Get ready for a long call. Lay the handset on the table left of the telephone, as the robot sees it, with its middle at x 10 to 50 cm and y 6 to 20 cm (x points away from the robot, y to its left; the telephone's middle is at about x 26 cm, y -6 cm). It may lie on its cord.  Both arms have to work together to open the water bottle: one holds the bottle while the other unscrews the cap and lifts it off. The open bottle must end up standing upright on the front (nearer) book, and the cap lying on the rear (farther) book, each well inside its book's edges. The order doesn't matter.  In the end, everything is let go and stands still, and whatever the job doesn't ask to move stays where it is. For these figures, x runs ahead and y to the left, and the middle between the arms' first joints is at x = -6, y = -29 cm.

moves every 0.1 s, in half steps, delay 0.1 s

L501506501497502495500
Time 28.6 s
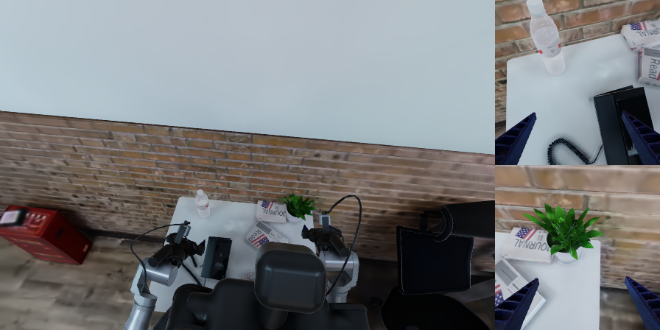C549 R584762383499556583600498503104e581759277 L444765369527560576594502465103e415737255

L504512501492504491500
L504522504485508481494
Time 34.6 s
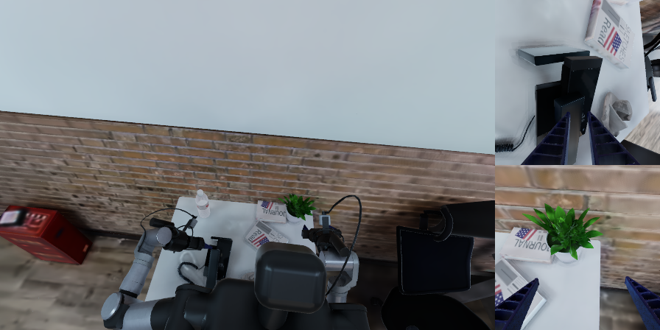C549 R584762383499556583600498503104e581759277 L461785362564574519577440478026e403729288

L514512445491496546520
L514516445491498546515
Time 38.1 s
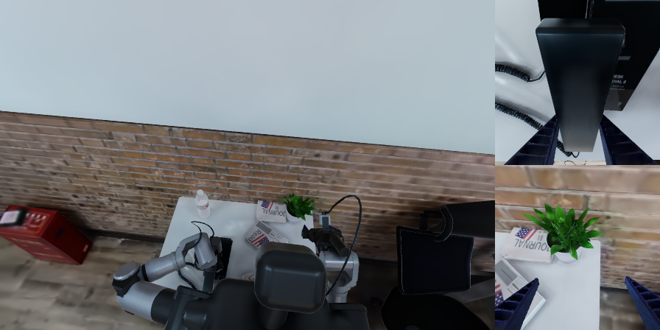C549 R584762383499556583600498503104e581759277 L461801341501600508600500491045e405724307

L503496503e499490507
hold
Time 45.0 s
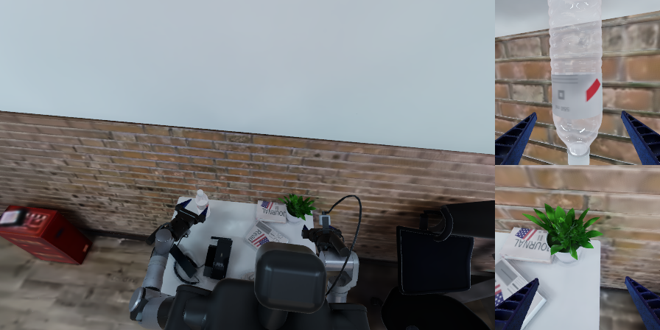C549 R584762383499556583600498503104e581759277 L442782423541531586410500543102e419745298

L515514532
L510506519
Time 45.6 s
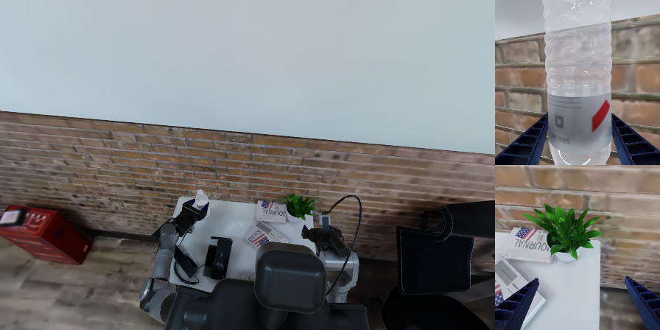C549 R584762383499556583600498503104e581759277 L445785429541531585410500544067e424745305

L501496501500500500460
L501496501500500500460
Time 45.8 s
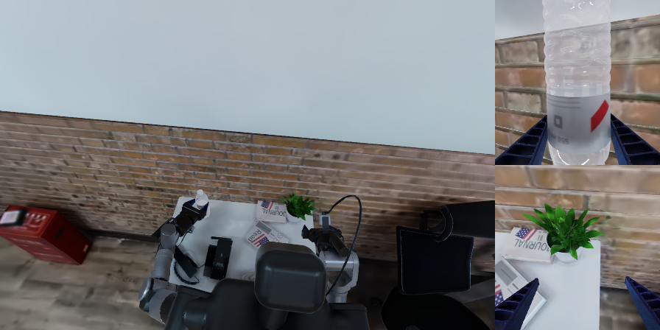C549 R584762383499556583600498503104e581759277 L445785429541532586410500543065e424745305

L501498501500500500460
L501486501
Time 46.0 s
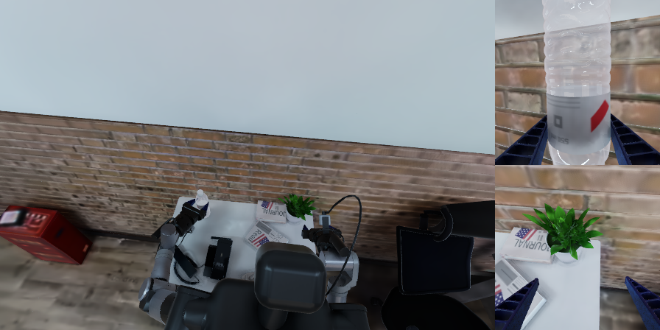C549 R584762383499556583600498503104e581759277 L445785429541532585410501543065e424745305

L500474500
L499448501
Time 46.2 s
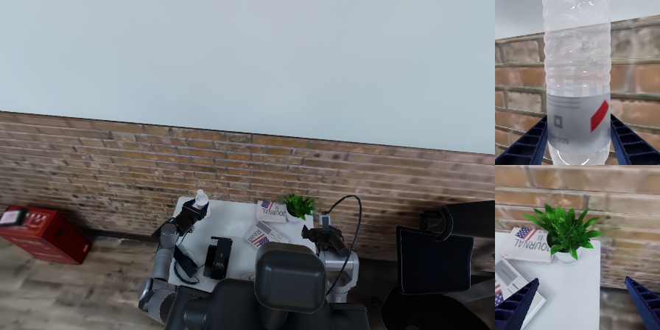C549 R584762383499556583600498503104e581759277 L445784429541532585410501543065e422744305

L500432503
L503426503
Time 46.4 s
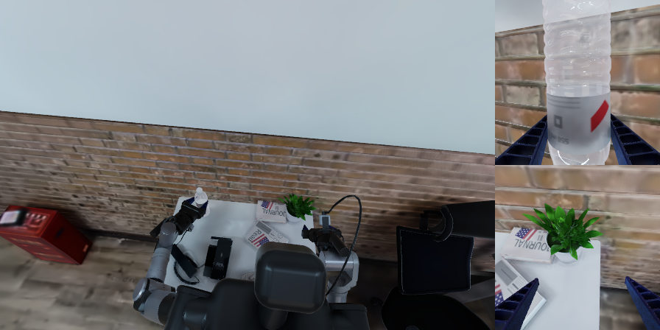C549 R584762383499556583600498503104e581759277 L444779429541532585410501543065e419742304

L506430500
L506446500
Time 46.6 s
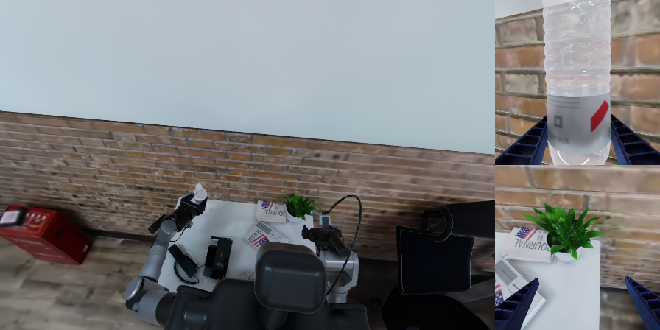C549 R584762383499556583600498503104e581759277 L444772429541532585410501543065e414738303

L506460500
L503482500
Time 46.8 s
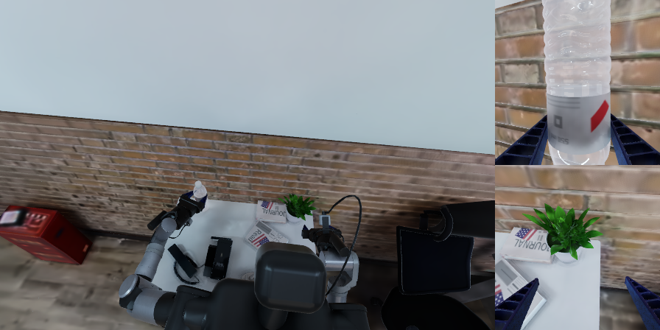C549 R584762383499556583600498503104e581759277 L445767429541532585410501543065e411734303

L499492501
L499496501
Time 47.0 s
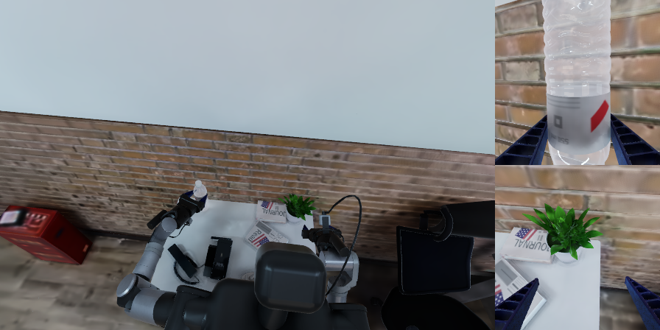C549 R584762383499556583600498503104e581759277 L445766429541532585410500544065e410733303

L499494501
L499494501
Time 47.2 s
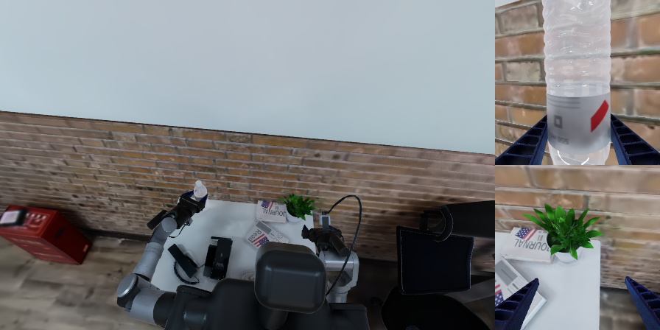C549 R584762383499556583600498503104e581759277 L445766429541532585410500544065e410733303

L499494501
hold
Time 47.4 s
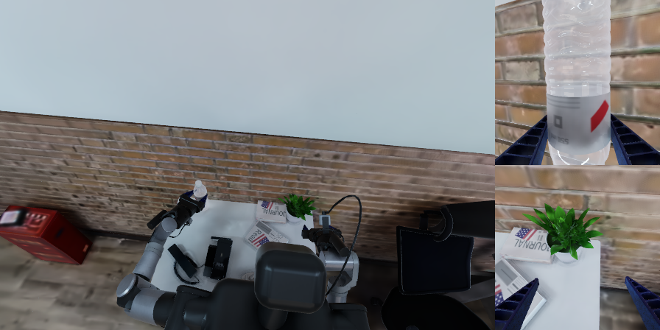C549 R584762383499556583600498503104e581759277 L445765429541532585410500543065e410733303

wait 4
R484492499499498499500 L514500494
R470484497497494500500 L526500486500504500490
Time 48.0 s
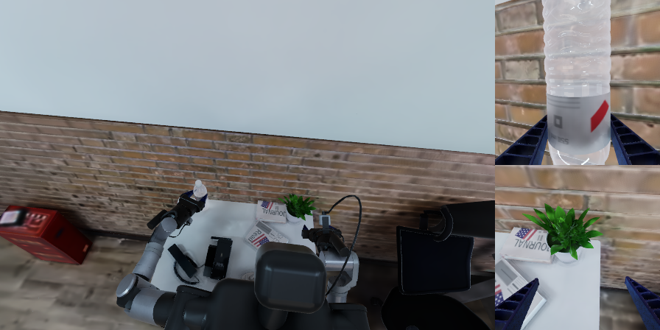C549 R584762383499557582600498503104e581759277 L445765429541532586410500543065e409733303

R435462498496486499491e534486543 L560502465500510500490
R409450497493482499491e539478570 L584502451500510500490
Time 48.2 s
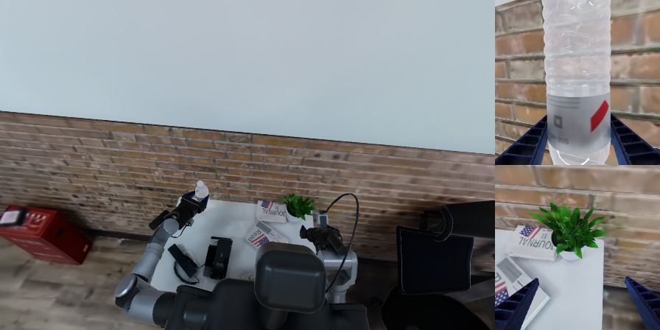C549 R579760382497558581600499505102e582758281 L449765427542532585410500544065e408732302

R392438498493476496488 L606502442500512500490
R388438496493476496492 L610502437500514500490
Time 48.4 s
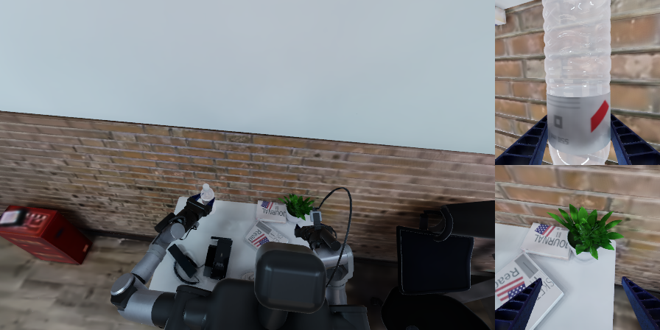C549 R570755382492561579599498512094e585756288 L458765422545531584412501547065e405727302

R386436495494478497489e582414621 L613500437500516503490e484430545
R388438494491478498493e628366633 L610500440499516501490
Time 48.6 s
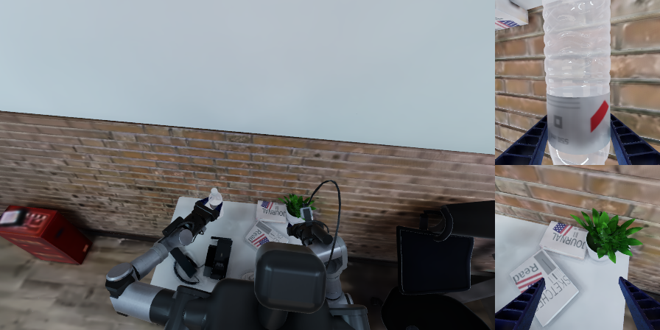C549 R558749381485563576598499520087e587750299 L468765415548531582414501551065e402718306

R393442493490476491489e587346637 L610498440500514500490
R392436498492476491492 L609496442501514499490
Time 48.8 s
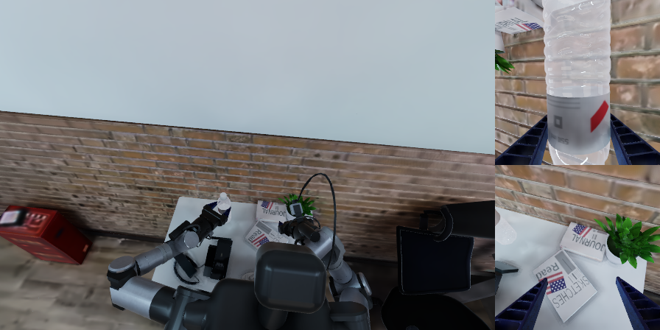C549 R546743380479566572596500528081e598738312 L479765409552532579416500555065e402715309

R393448503491478495490 L607496440501514499490
R390458509490478496493e439424571 L607496443500512500490
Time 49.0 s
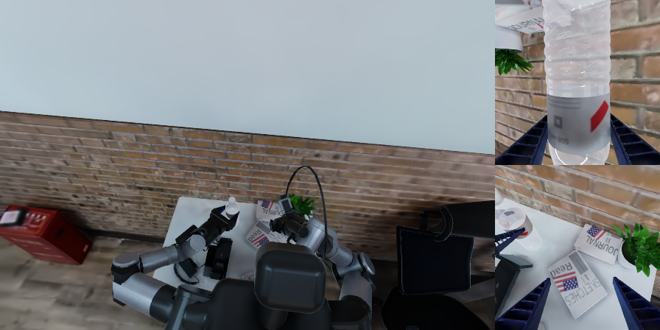C549 R534737380475569568593499536074e597725324 L490765403556532577419500559065e403715312

R402482514491482498493e449440548 L593496449499512499490
R416496522494486497500 L581494457501512499490e522524517
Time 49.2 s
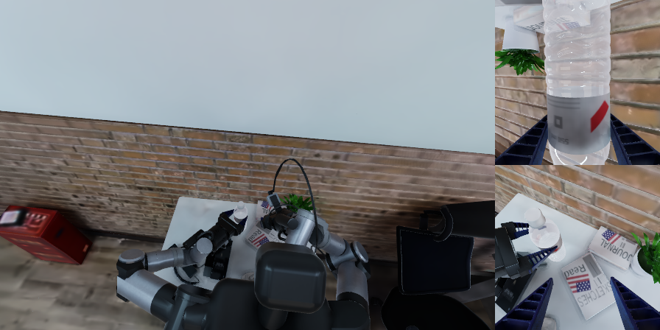C549 R523733381470572563590499543068e591719330 L500765398558532575421501562065e406717315

R447506514494490497500 L551498473501506499490
R467504510496494499500 L534498480500504500490
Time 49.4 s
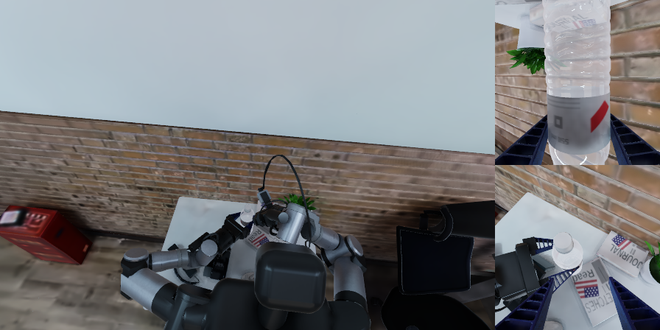C549 R515733383468573560588500548066e587715333 L507765394561532573423501564065e408719317

R485504505e506472508 L515498492
R494500500e513476506 L510496498
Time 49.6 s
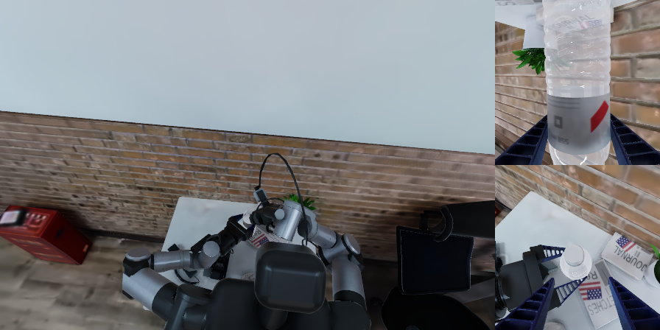C549 R512734383467574558587500549066e585714334 L509765392561532572423500564065e409719317

R504498504 L504496501
L504498501
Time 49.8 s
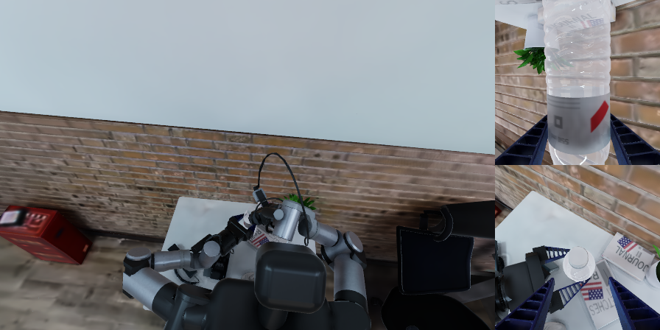C549 R512733384467574558587500549066e586711334 L510765392561532572424500565065e409719318

L503498500
L503498500
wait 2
R493514510
R484528521
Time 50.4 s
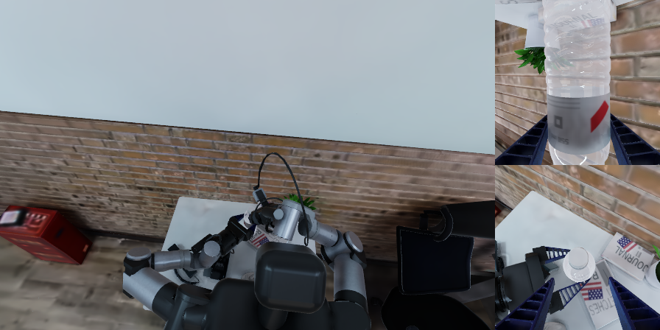C549 R512734384467574558587500549066e586712334 L510764392562532572424500565065e409719318

R482540527
R480540528e501492501
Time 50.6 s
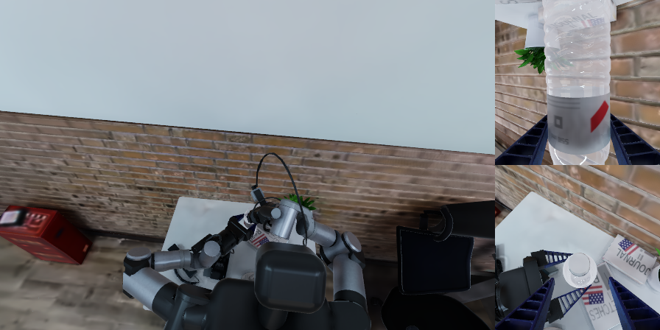C549 R510737387467574559587500549066e585712334 L510764392562532572424500565065e409719318

R484534524e504486504
R493526520
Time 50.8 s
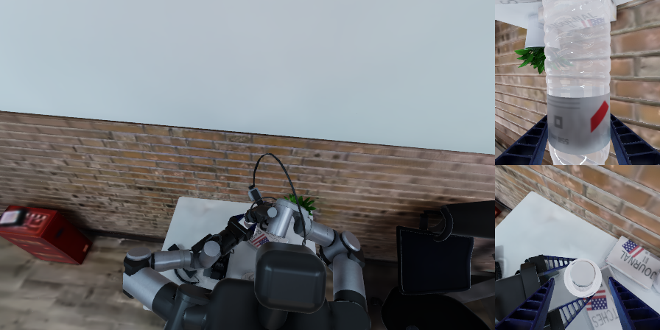C549 R507741389466574558587501549066e585712335 L510764392562532572424500565065e409719318

R495518514
R495512509
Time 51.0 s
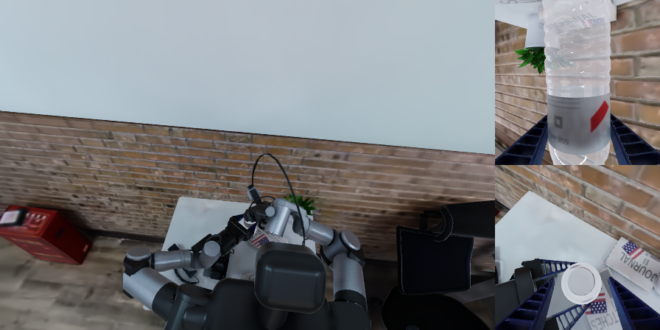C549 R507743391467574558587500549066e584712335 L510764392562532572424500565065e409719318

R497506503500500500460
R500504500500500500460
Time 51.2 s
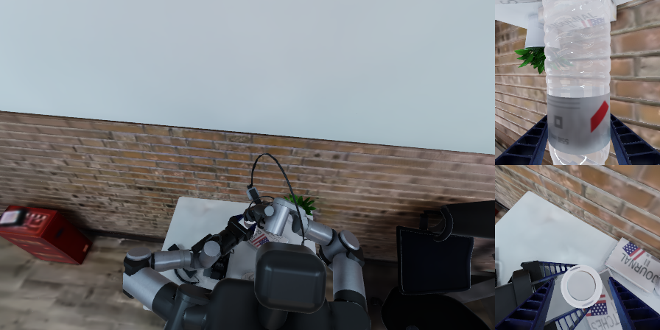C549 R506743392467574558587500549059e584712335 L510764392562532572424500565065e409719318

R500502500500500500460
R500502500500500500468
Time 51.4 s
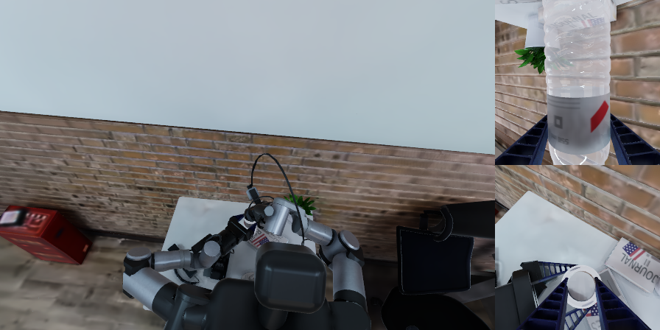C549 R506743392467574558587500549031e584712335 L510764392562532572424500565065e409719318

R500502500500500500472
R500502500500500500472
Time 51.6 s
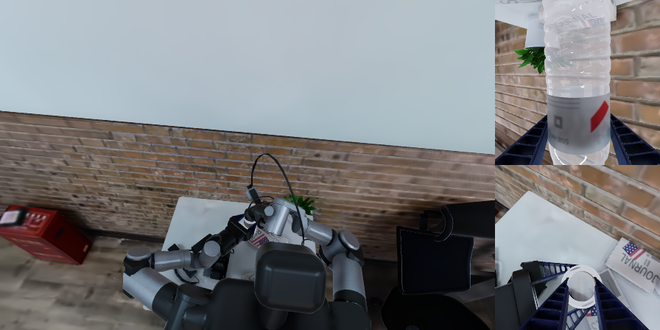C549 R506743392467574558587500549029e584712335 L510764392562532572424500565065e409719318

R500502500500500500472
R500502500500496500490 L501500499500504500490
R500502500500490500490 L501500499499510499490
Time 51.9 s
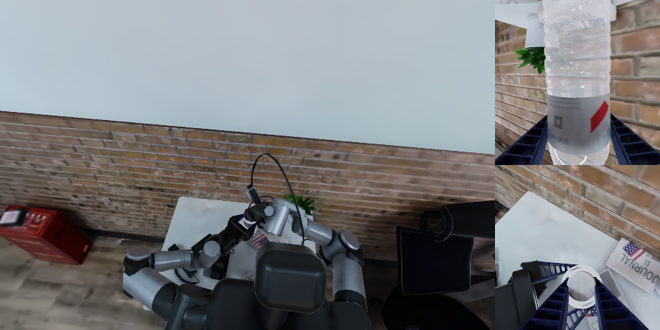C549 R506744392467574558587500550029e584712335 L510765392562532572424500565065e409719318

R499500499500480500490 L501498499501518499490
R499500499500474500490 L501498499501524499490
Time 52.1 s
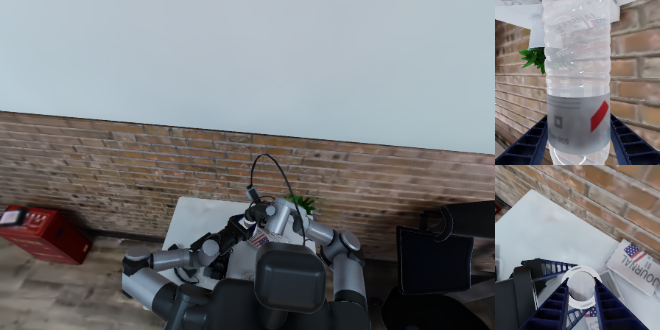C549 R506744392464574557584499554029e585712334 L510765392565532569427501569065e408719317

R499500499499470501490 L501500499500530500490
R500500500499466501490 L500498500500534500490
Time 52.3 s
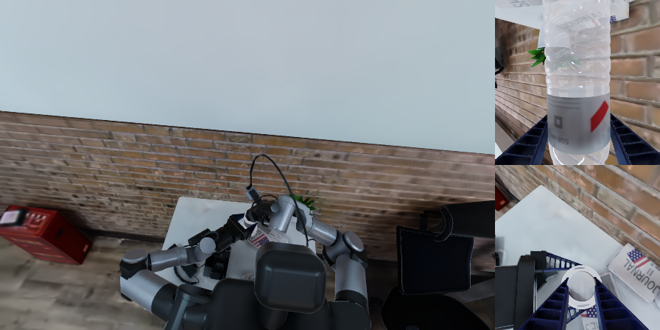C549 R506744392459574552578499563029e588712334 L511765391572531562435501576065e407720315

R500500500500464503490 L500498500500534500490
R499500501500464503490 L497496500499532499490
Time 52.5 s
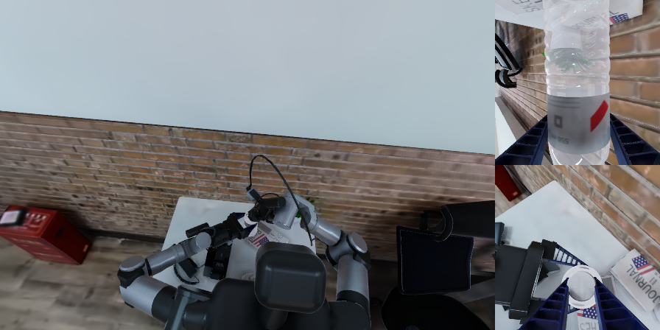C549 R506744391452574546568499573029e590712333 L511765391580532551446500584065e408725311

R499498501499464501490 L497496500499532499490
R500494503499464501490 L499496499500534497490
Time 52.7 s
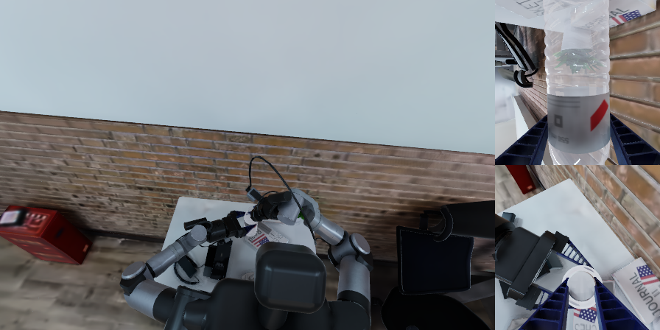C549 R505744391445574538557499582029e592711333 L511765390585532541457500590065e411730310

R502492504499466501490 L500494500498534496490
R500490506500466503490 L500494503497534497490
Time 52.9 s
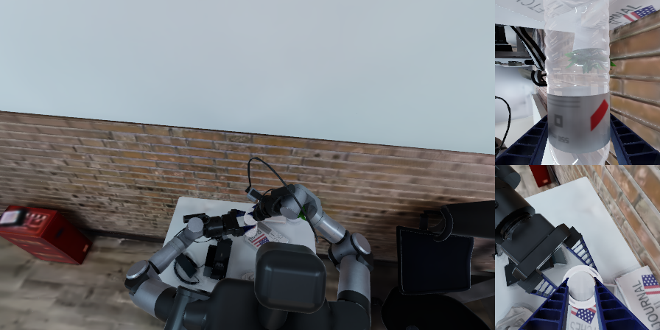C549 R505744390440575529544500590029e592711333 L511765390590532529469499595065e414732313

R502490504501466501490 L497496503499534499490
R502490504500466500490 L499494501497532497490
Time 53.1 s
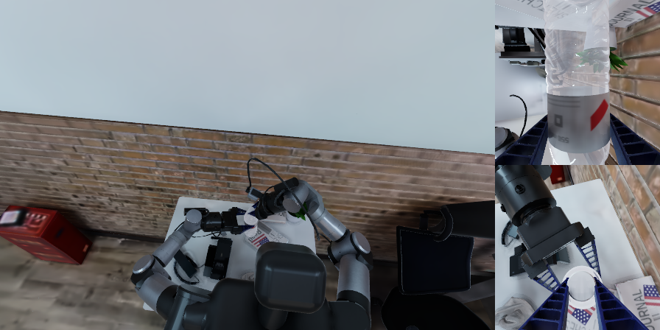C549 R505743390436574521531500595029e591709334 L511765390593532517482499598065e419732319

R502492504500468500490 L500496500496530499490
R503494505499474501490 L499496501497526497490
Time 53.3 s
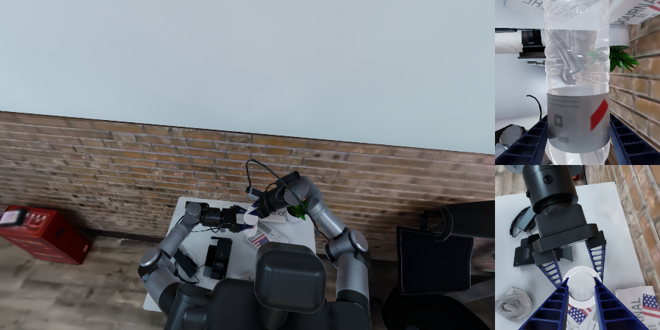C549 R505743390434574513518499598029e589708335 L511765389595532505495499600065e424731325

R503494503499482501490 L499494501497518497490
R503494503500488500490 L499496501496512499490
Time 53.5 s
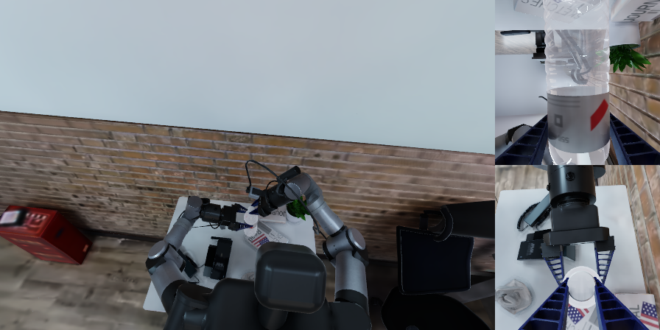C549 R505743390433574506509500600029e586706336 L511765389595532497504499600065e430729331

R502490504500492500490 L499496501499506499490
R502484504 L499496501
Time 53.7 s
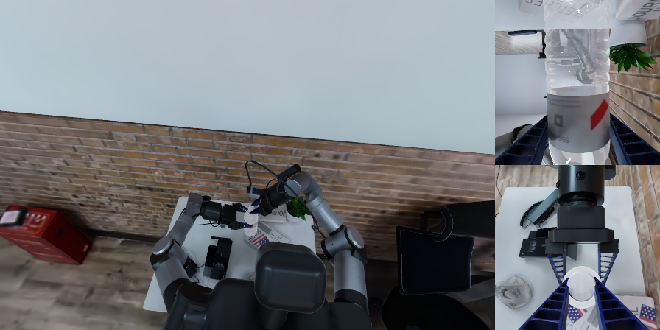C549 R505742390433574503505500600029e585705336 L511765389595532493508500600065e433727333

R501474501
R500468500 L497498497
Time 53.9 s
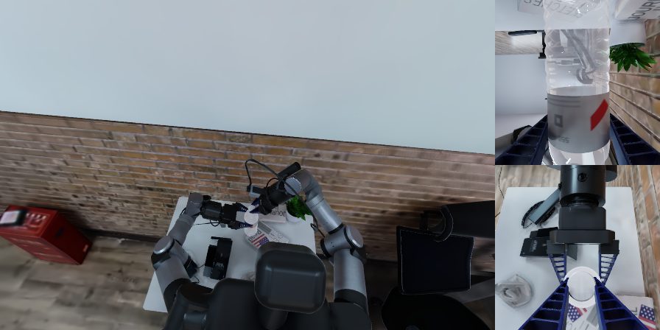C549 R505741390433574503504500600029e584704337 L511765390595532493508499600065e433727334

R500466500 L497498497
R501468501
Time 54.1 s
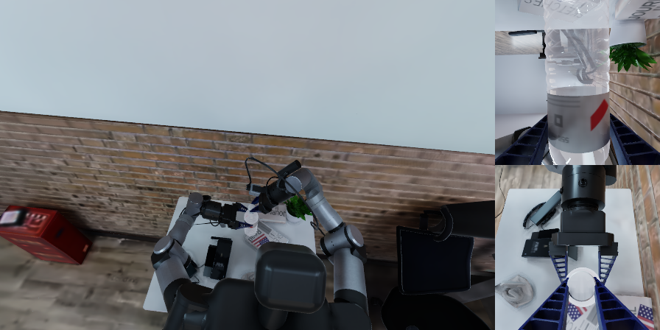C549 R505738390433574503504500600029e584702337 L511764390595532493508499600065e433727334

R500480503
R500490503
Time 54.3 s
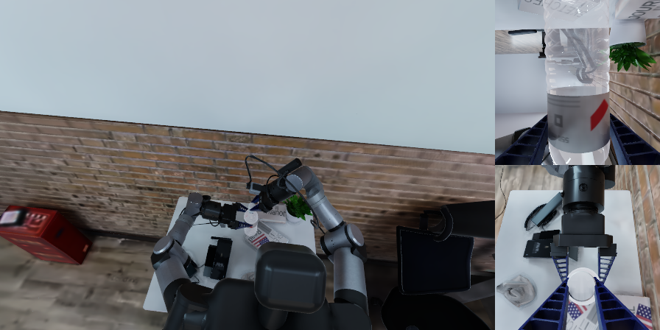C549 R505735390433574503504500600029e584701337 L511764390595531493508500600065e433727334

R501496501
R500496500
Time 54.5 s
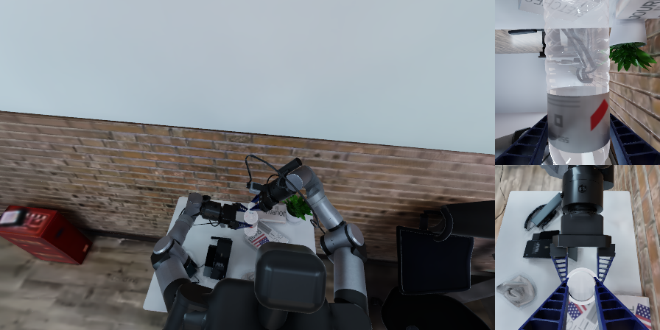C549 R505735390433574503504500600029e584701337 L511764389595531493508500600065e433727334

R500496500
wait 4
R511500512500508500490
R521502524500514500490
R548506551501528499490
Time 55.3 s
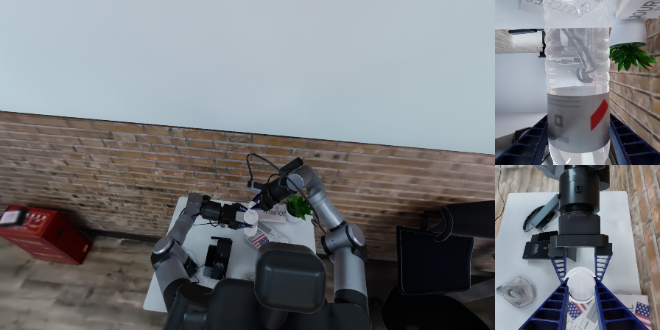C549 R506734392433574505508500600029e585701337 L511764389595531493508500600065e433727334

R568510571500540500490
R574518577500546500490
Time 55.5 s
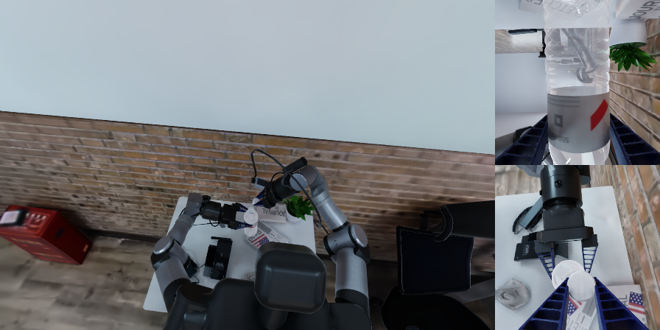C549 R512735398434574513520500598029e587701337 L511764389595531493508500600065e433727334

R571526574500548500490
R560546565500548500490
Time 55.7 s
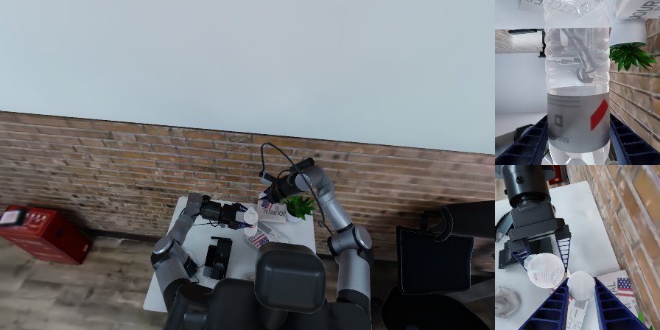C549 R520736406437574525537500593029e591702336 L511764389595531493508500600065e433727334

R547566555499548499490
R531592541499546499490
